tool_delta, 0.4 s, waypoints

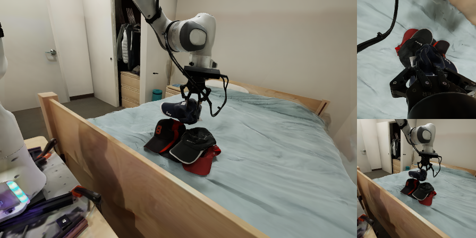R 96 217 627, 3 100 0, -100 4 7, 43. Camera 482, 6 42 91, 99 -14 0

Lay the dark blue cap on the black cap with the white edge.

R521430525500499479461
